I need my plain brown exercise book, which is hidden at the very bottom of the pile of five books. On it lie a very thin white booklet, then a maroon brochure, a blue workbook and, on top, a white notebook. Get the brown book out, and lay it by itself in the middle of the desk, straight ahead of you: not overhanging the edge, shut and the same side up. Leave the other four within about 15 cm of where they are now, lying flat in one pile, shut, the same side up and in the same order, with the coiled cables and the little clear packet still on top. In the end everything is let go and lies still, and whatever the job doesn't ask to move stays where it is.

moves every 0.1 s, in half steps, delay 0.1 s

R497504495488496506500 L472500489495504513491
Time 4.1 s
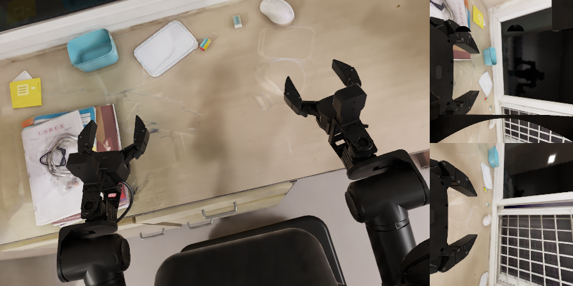C574 R536688350468530590594501533108e576675208 L419689324494529596600500506108e437679178

R492508488475490509500 L443500479490510524491
R499494496482494506500e532502532 L447498482493506521493e426478483
R500492498484494507494e540500540 L449500482491506523488e428472482
R496504489475490509494 L444504477487510528491
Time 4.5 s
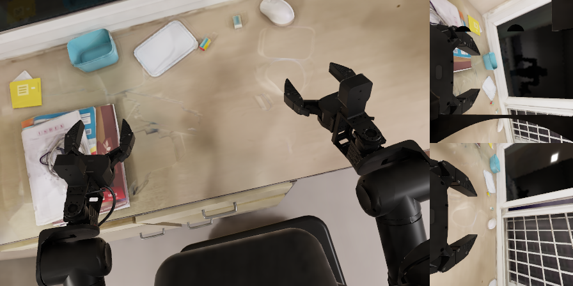C574 R534690347462540583592511537107e579676212 L411689321495533594599514501099e427676175

R503496497484494507494 L449500482493506521493
R500492500484494507494e515502544 L449502480491506521488
R494504490475490511500e515504559 L440504476488510526490
R504496499484494507500 L447500482491506523493
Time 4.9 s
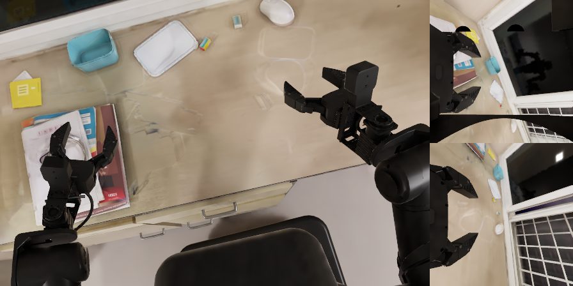C574 R532692344452552570587526541100e582677222 L399689317494539592594533492086e415670172

R504498501484494507495 L449504480491506521489
R496504491475490511500e499502566 L442504476490510526491
R500496500482494508500e508498555 L445502481493506523493
R505498503482496506495 L447504480491506521488
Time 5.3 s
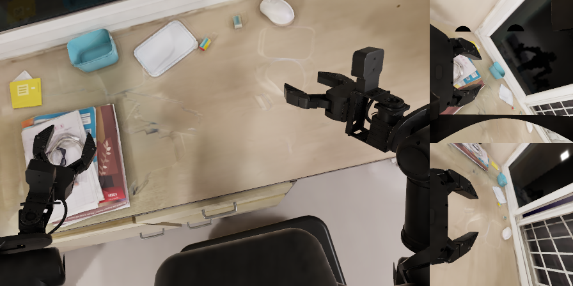C574 R531693342445558561584536542096e582677232 L389689313493543590588545486077e407664170

R498506491475492509500 L440504476488510526490
R498496500484494509500e513490550 L447500482491506523493
R502500500482494508500 L449504480491506521489
R498508491473492510500 L442506476490510526490
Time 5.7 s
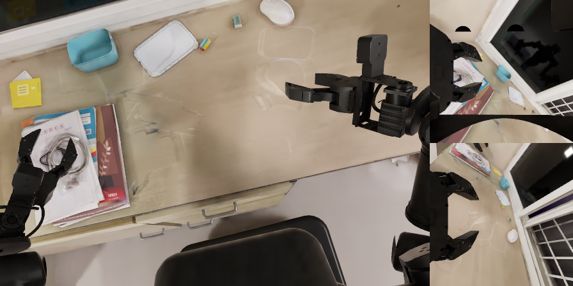C574 R530693340438563547579547540092e584675243 L379689309491548587577559476065e400657168

R501508496480494508500e551472538 L447504480491506521492
R499510494480492506494e545470535 L449508480491506521488
R495516485473488508494 L440508476490510526491
R497512493480492506495 L447508480491506521493
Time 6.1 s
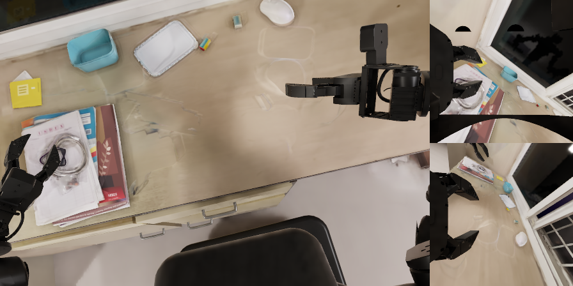C574 R529695338431565532572559535089e593669251 L367690305487551585564570468052e395651167

R497512493480492506494e545464529 L447512480489506520489
R491514486473490510500e556452535 L442516476488510526490
R500518490479492503500 L447514480491506521493
R498520489480492506500 L452524479492506519489
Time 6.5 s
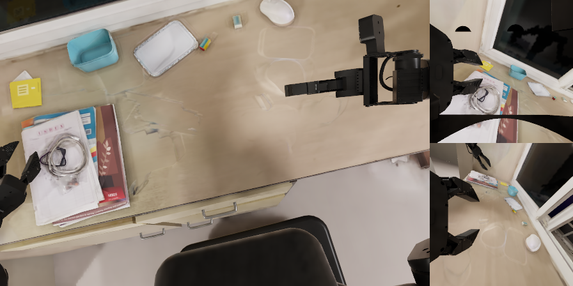C574 R528697336427565518568568529083e600662258 L356692301483554582551576460042e391645168

R492520488475490509500e522462538 L443530479490508524491
R496520491478492507500e527458535 L445528479491506521493
R502526492481492504494 L453534481492506519490
R496530489478492505494 L455542482491506521491
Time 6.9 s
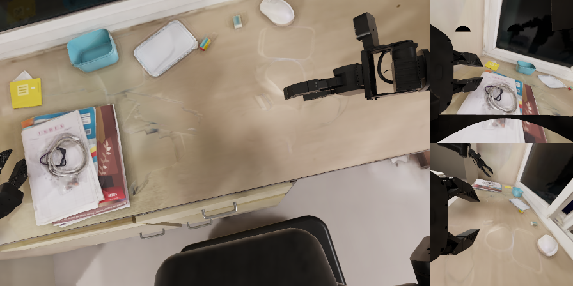C574 R527701333422562503561576523082e603657265 L346697298479555581536581454032e388642169

R494524490480492508495 L459546480490504516494
R495512497488496506500e511472523 L478528487494502509500
R494508499491498504500e518468520 L482522490496504507492
R504518493490494500500 L481522492496504507492
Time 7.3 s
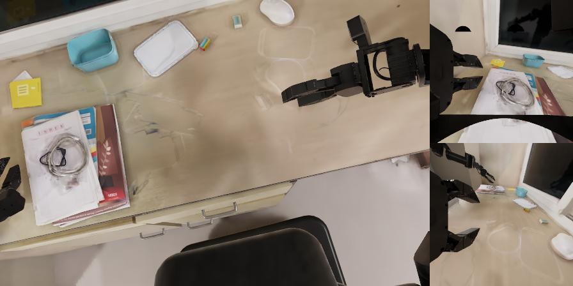C574 R526704332419558495557581517078e602654270 L341703296476557579528582450026e386640170

R500518492489496502500 L478524489496502509494
R497508497491498502500 L485518494496502507500
R497508497493496503500e506476518 L489516495497502505500
R495506497495496503500e512472517 L488512497
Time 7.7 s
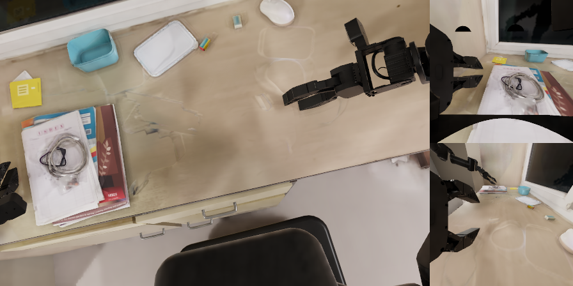C574 R525706331417555488554583513078e602650274 L337707294474557578522582447019e385639172

R505512497494498499500 L491512496499502504500
R501510496494498501500 L491510496497502505500
R498508498496498501500 L491510496
R497504497e508478512 L492508498500502502500
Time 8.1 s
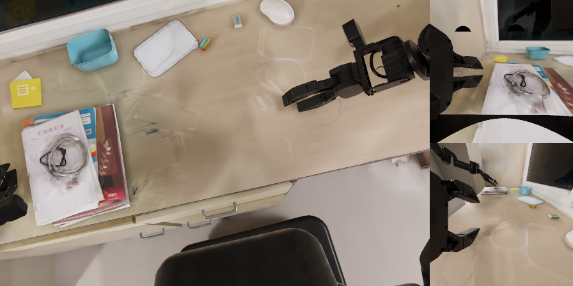C574 R526709331418555486554584511078e603647276 L335709293474558577519582445019e384638173

Re510480509 L496504499
R507506497
hold
hold
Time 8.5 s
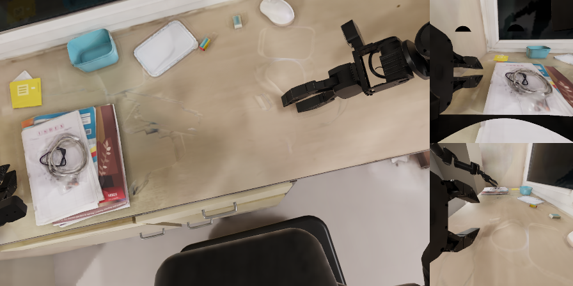C574 R525709331418555485554584510078e604645277 L334709293474558577518582445019e384638174

hold
L505518503
L511536505
L514548503
L514546503
L519530506
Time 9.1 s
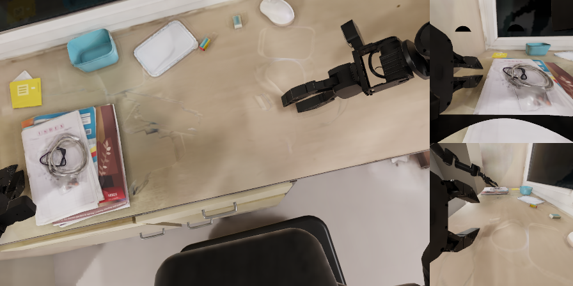C574 R525709331418555485554584510078e604645277 L337716294474557578518582446019e383640175

L525514508
L530504513
L532502513500502500500
L537502519500506500500
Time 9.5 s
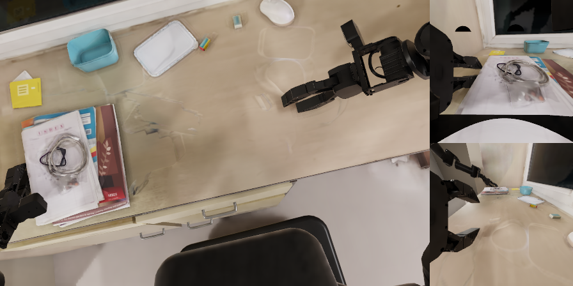C574 R525709331418555485554584510078e604645277 L342719296474557578518582445019e384641176

L540502521500506500500
L548502521498506500500
L553502520498506498500
L555500519500506498500
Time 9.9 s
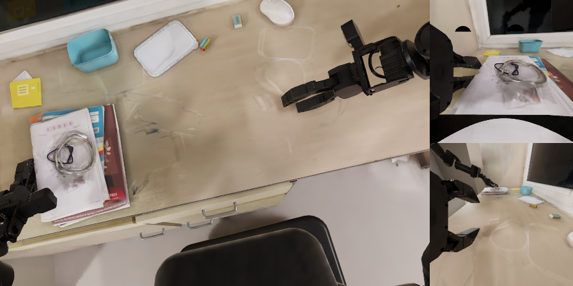C574 R525709331418555485554584510078e604645277 L348719300476558578516582444019e384642176

L555500519500506498500
L567502521500506498500
L577502524500508498500
L560502516501506496500
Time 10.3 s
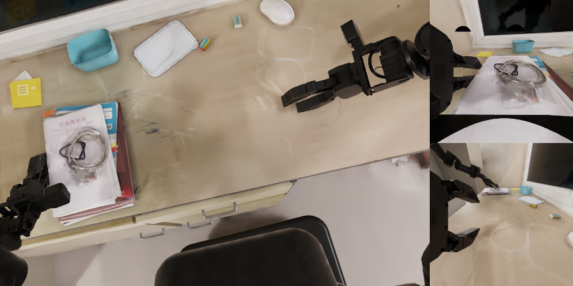C574 R525709331418555485554584510078e604645277 L358719304478557579514582444019e385643177

L558502515500506498500
L566502517
L578502520501506496500
L582502519499508496500
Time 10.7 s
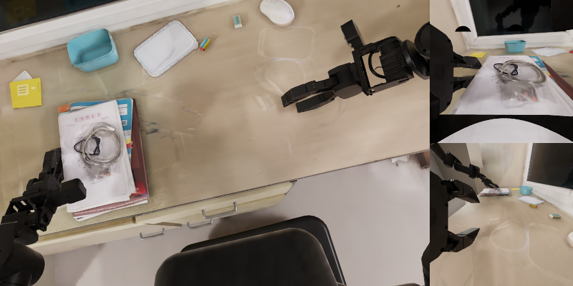C574 R525709331418555485554584510078e604645277 L368719307480557579512582444019e386646178

L576502519
L576500519501506496500
L580500518501506496500
L578502516
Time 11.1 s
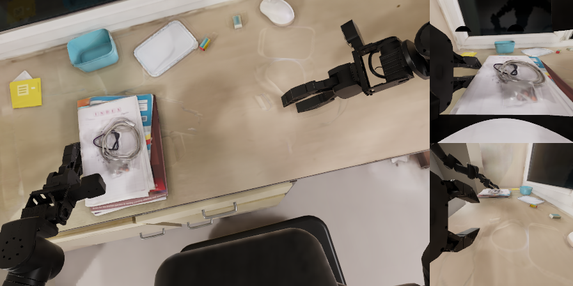C574 R525709331418555485554584510078e604645277 L382719311482558580510582443019e388650180

L578500516501506496500
L581500514501506496500
L577500513
L577502513
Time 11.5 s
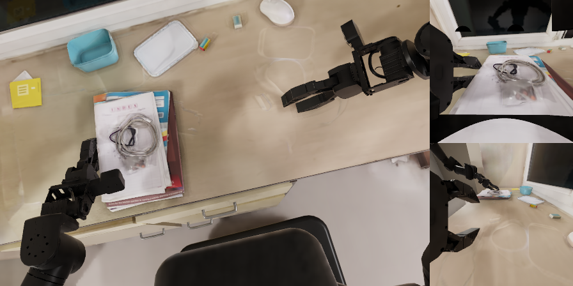C574 R525709331418555485554584510078e604645277 L395719314482557580509582443019e391655182

L581502512501506496500
L579502512
L577502511
L579500512499504496500
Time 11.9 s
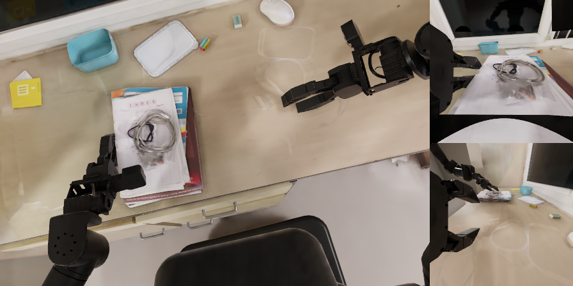C574 R525709331418555485554584510078e604645277 L406719316484557580509582444019e394660185

L579500512
L575500511
L580500510
L580500510
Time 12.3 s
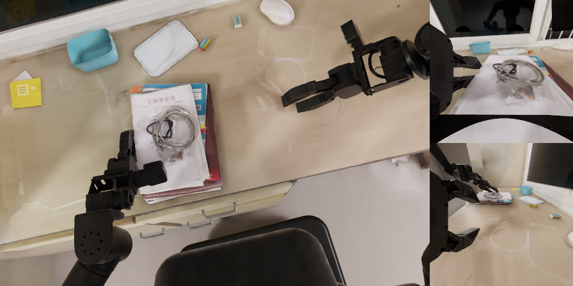C574 R525709331418555485554584510078e604645277 L419719319484557580508582443019e400667188

L578502510
L576502509
L576502509
L574504507
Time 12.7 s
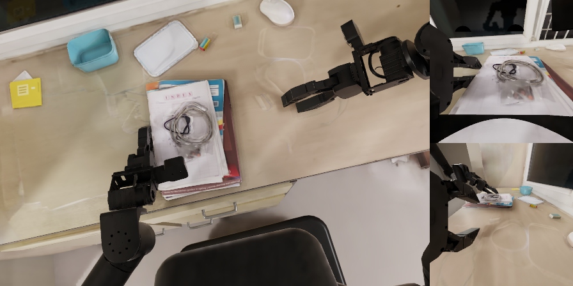C574 R525709331418555485554584510078e604645277 L432718321484557581508582443019e408673193

L576504507499500496500
L576504507
L576504507
L570504506
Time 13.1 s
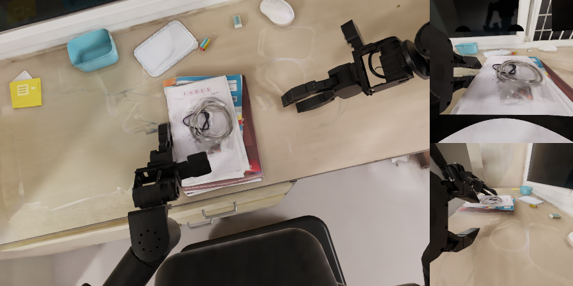C574 R525709331418555485554584510078e604645277 L445718323484557581510582444019e417678197

L568502507498498498500
L563504504
L549504503
L515494499
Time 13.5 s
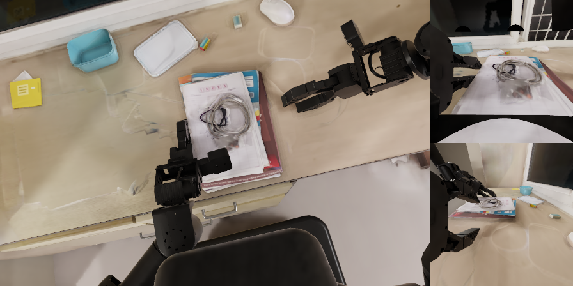C574 R525709331418555485554584510078e604645277 L456719324483557580511582444019e425681201

L499486496
L470480489
L442480485
L434482483
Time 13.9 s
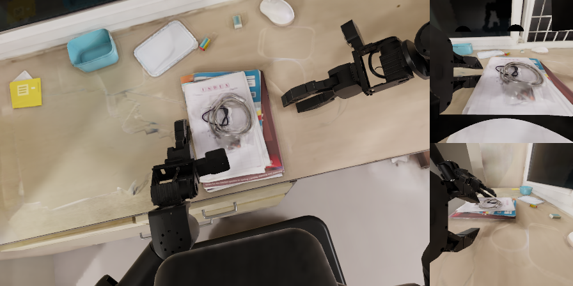C574 R525709331418555485554584510078e604645277 L451716322484558580511581443019e421679199

L438476486
L436474483
L438474486
L436458485500500500504
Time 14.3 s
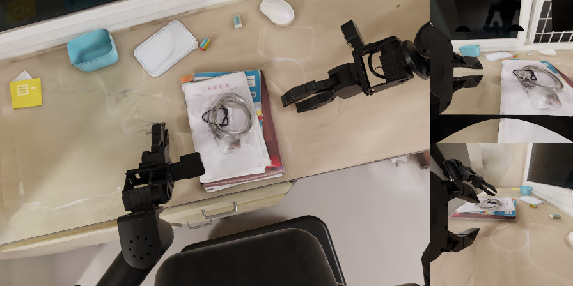C574 R525709331418555485554584510078e604645277 L440711320484558580511581443019e411675195

L430440482
L430422484502498500509
L438418486502498500508
L440414486502500500512
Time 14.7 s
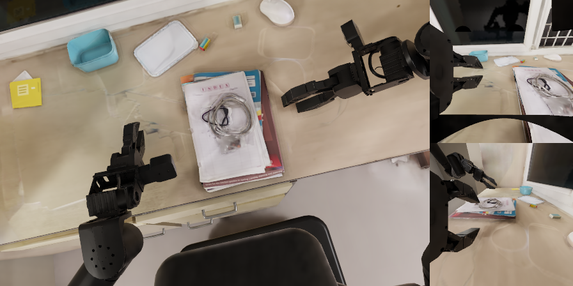C574 R525709331418555485554584510078e604645277 L426699317484558580511581443025e400667191

L438414486500500500509
L463446492500500500506
L488480497
L503504497
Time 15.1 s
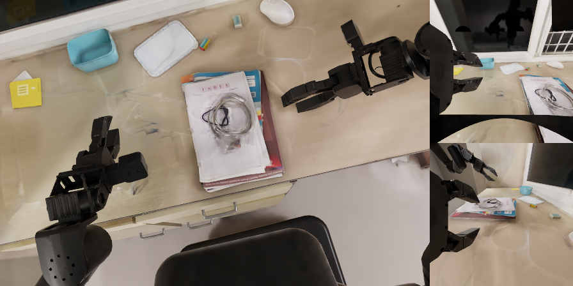C574 R525709331418555485554584510078e603645277 L417686315484557580510582443034e391658189

hold
hold
R478514499
R457530498498502500500
R443530491
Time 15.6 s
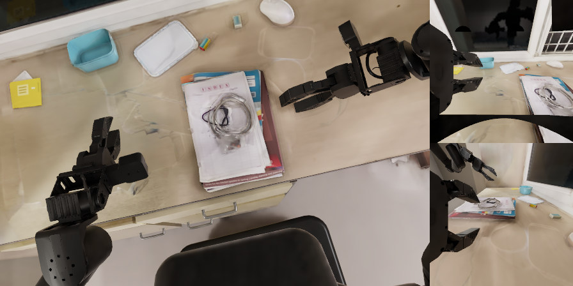C574 R523710331418555486554583510078e602646277 L417686315484558580511582443034e391658189

R439522488
R441510489e490510498
R447504488e496504499
R471504491
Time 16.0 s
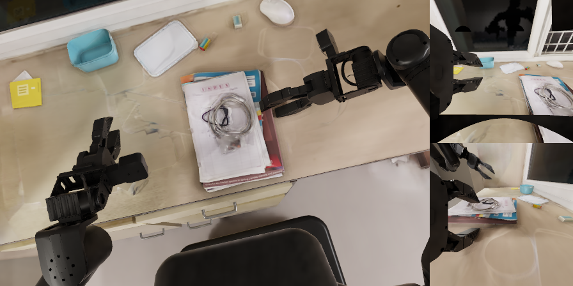C574 R510714329417555485554584509077e598650278 L417686315484558580511582443034e391658189

R475500494
R472498496
R473500494
R481498494
